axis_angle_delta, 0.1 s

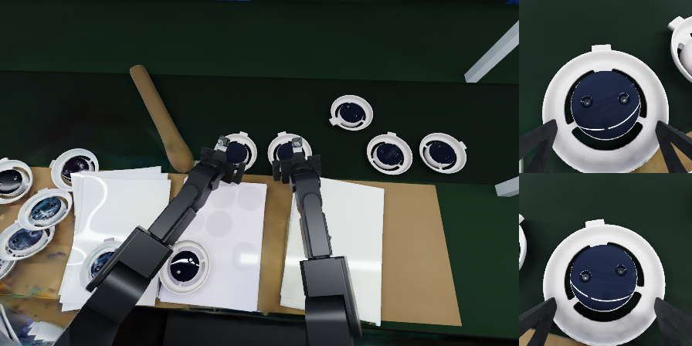R 644 -192 38, 68 13 -72, 19 -98 0, 99. L 641 15 37, 66 -25 -70, -36 -93 0, 99. Camera 304 -127 816, 35 5 -93, 6 -100 -3

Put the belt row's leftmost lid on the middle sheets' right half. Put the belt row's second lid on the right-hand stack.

right position: 1.3 0.3 -0.7; rotation: -0.54 -0.35 0.77 0.4; gripper: 10.0
left position: 1.0 -0.5 -0.8; rotation: -0.48 -0.11 -0.87 0.1; gripper: 10.0
